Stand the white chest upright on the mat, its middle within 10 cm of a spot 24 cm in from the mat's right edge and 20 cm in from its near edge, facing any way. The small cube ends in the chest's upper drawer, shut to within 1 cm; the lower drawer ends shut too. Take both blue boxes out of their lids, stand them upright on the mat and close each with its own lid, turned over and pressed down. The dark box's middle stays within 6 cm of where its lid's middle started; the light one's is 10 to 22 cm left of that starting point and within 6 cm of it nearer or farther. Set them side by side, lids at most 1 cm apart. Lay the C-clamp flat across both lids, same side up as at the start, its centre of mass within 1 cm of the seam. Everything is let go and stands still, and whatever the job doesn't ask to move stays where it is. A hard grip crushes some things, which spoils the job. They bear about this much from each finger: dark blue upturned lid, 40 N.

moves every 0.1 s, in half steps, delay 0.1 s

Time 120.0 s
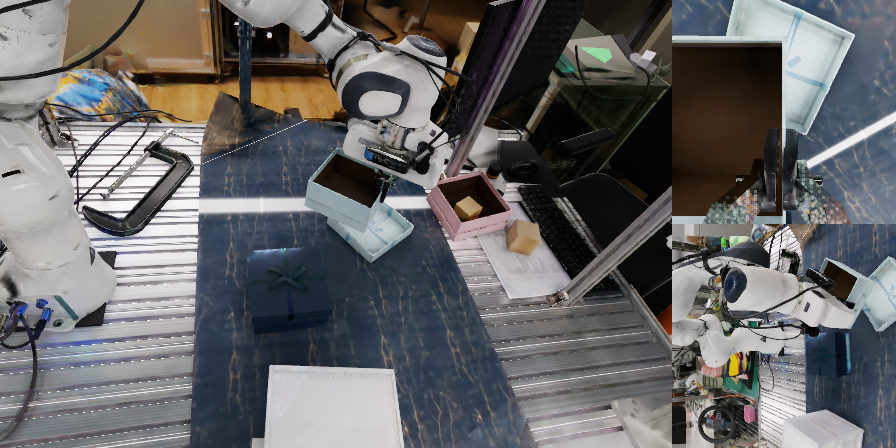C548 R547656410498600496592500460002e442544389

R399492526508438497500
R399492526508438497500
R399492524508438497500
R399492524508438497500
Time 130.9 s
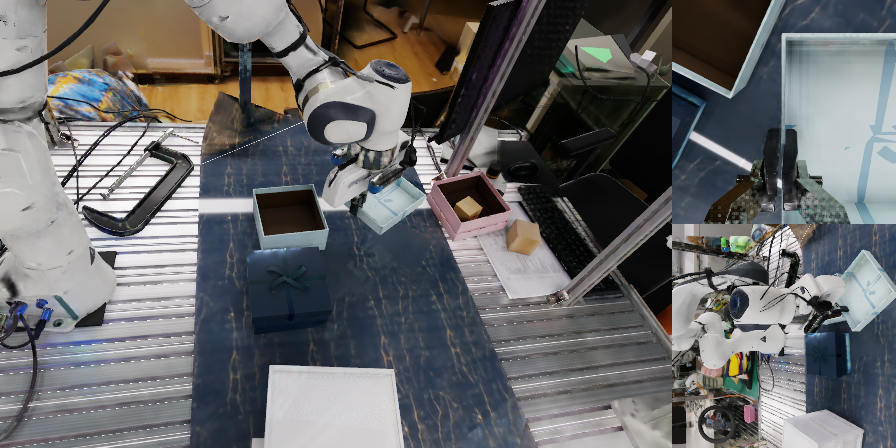C548 R537665405500600499571500570002e439539380

R504500502
R505500503
R505498503
R505498503
R504500502
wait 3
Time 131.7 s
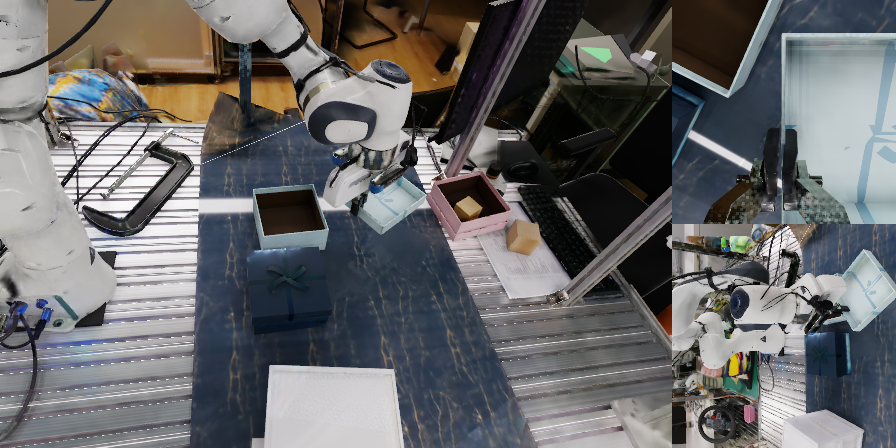C548 R537665406501600499571500570002e440539380

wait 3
R481498497500494500500
R463498492500488500500
R433498486502478501500
R406498481503470499500
R393492476504466497500
R385486474505464496500
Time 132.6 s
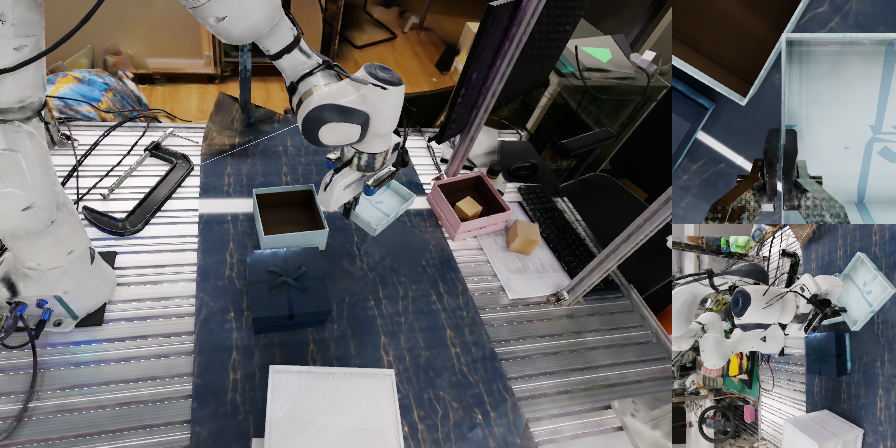C548 R531667404499600497565503576002e438538379

R381482474506462497500
R382482475506462497500
R383484473506462497500
R383486473505462494500
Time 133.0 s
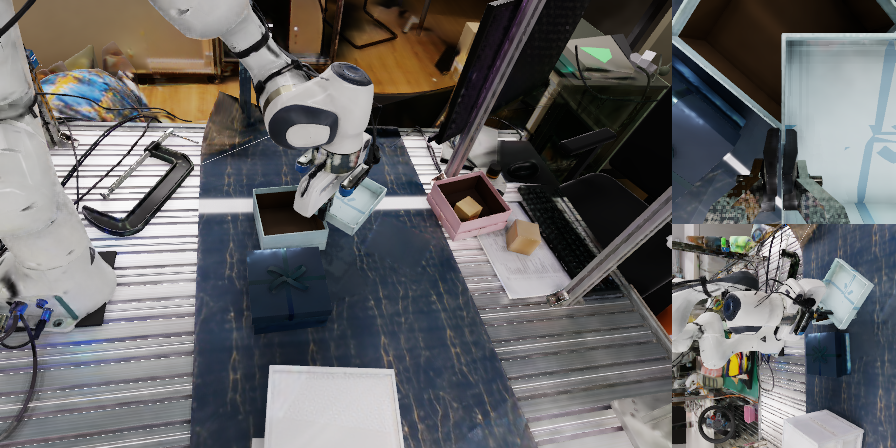C548 R517666401498600497552503586002e429533374

R389488474505464494500
R399494477505468494500
R414498480505472494500
R428500483505476494500
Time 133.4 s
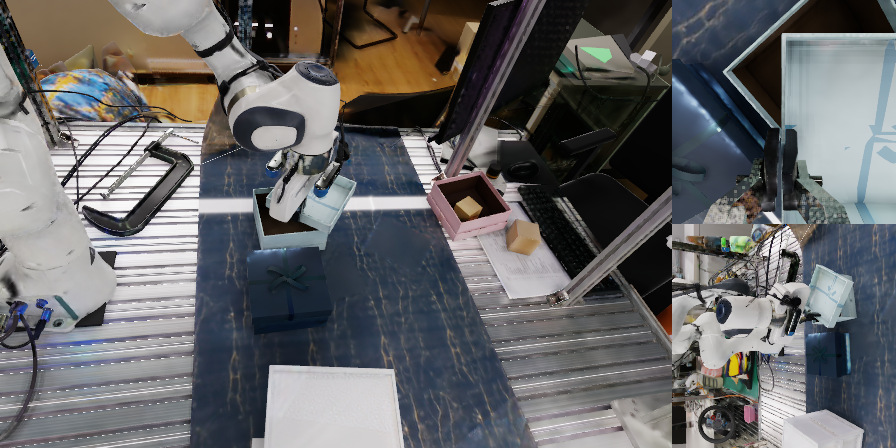C548 R504666398498600498538503593002e420530369

R447498488505482494500
R462504491505486496500
R474508493505490496500
R479512496505492496500
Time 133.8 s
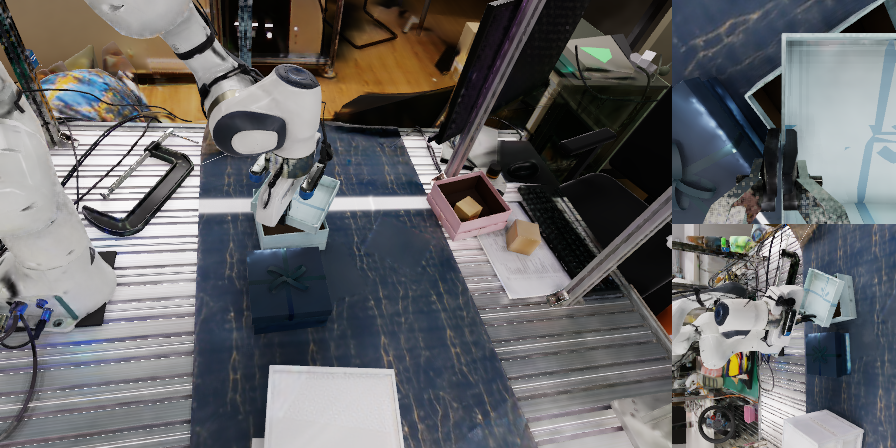C548 R498668397499600498532502595002e416529367

R484516496505492496500
R486516497505492496500
R488518498505494496500
R489522499505494496500
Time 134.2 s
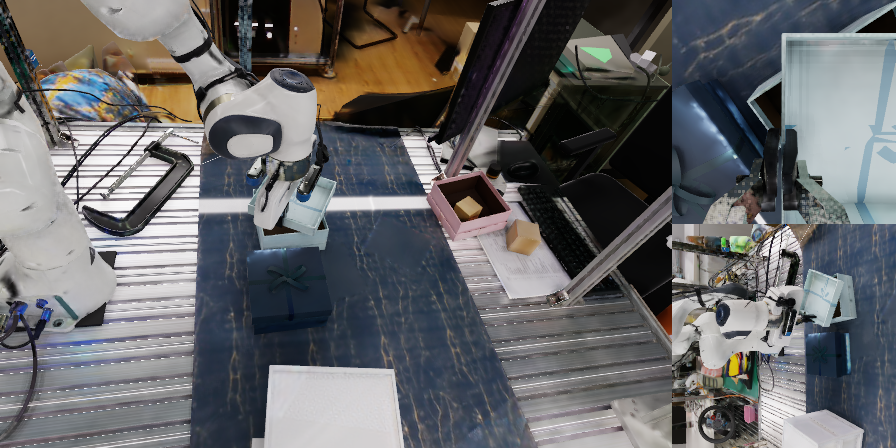C548 R497669396499600498530502595002e417529367

R491522500504496497500
R491518500504496497500
R491512500504496497500
R492508503505496498527
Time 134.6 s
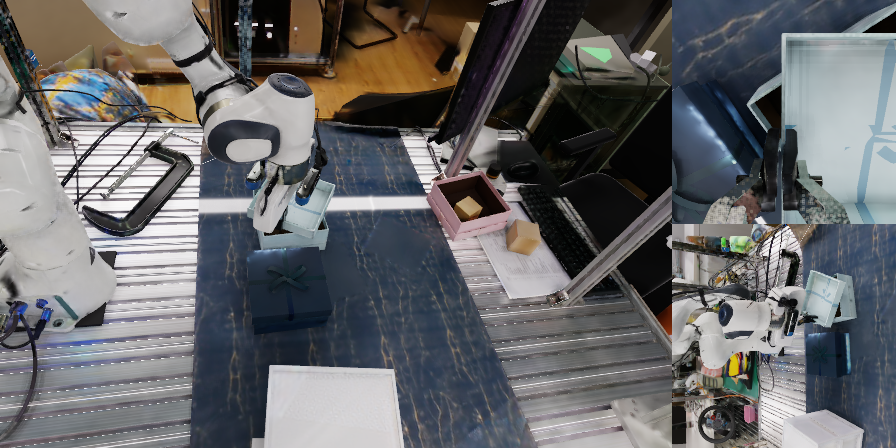C548 R497671396500600498529502596002e418529368

R492504503505496498527
R492504503505496498516
R490504502
R491504500
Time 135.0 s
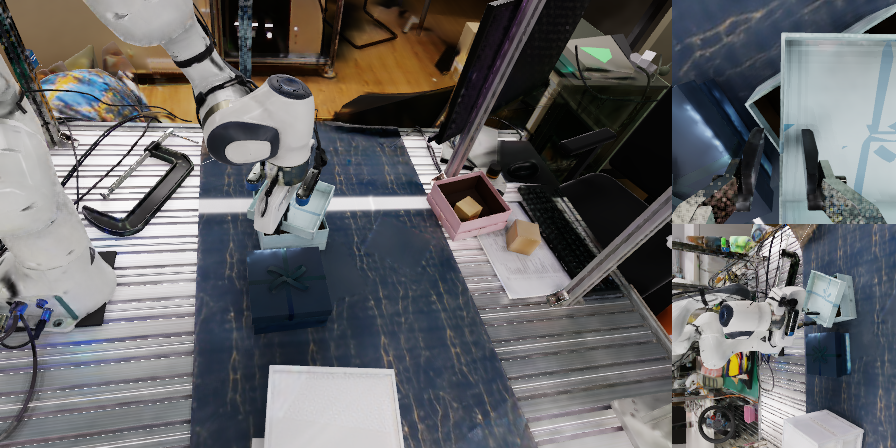C548 R497672396500600499528501596027e418529368

R494502499
hold
hold
R501496498
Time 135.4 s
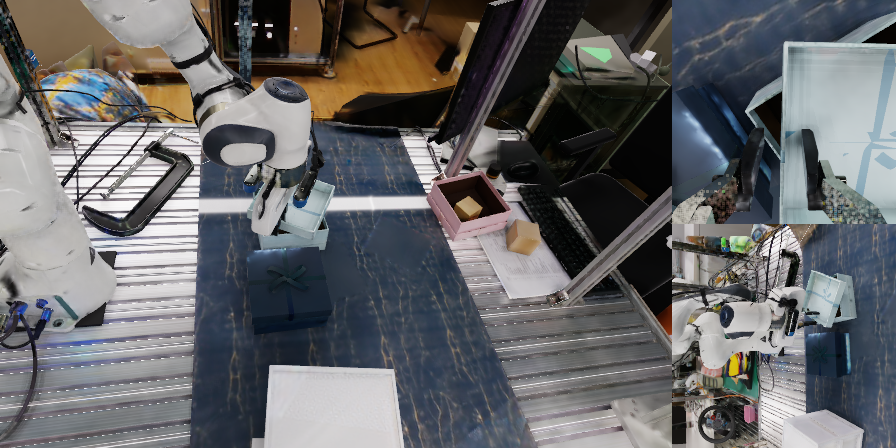C548 R496673396500600500528500596027e418529368

R501496498
hold
hold
R499496502
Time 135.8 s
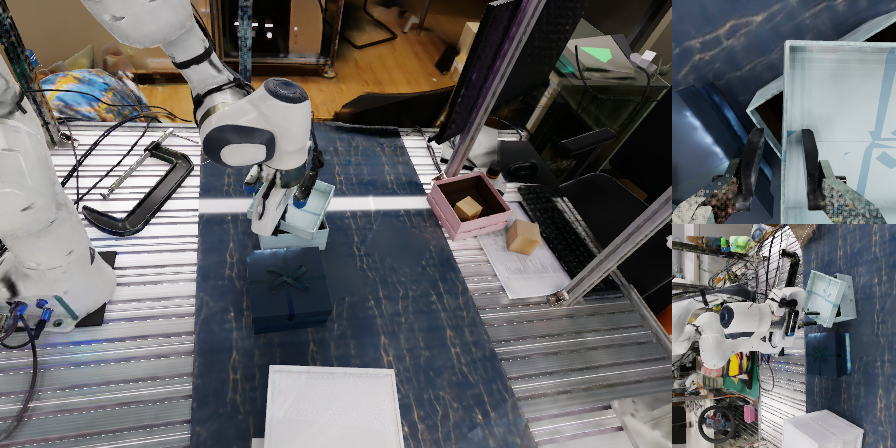C548 R496673396500600500528500596027e418529368

R499496502
R499496502
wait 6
R498478499
R497456501
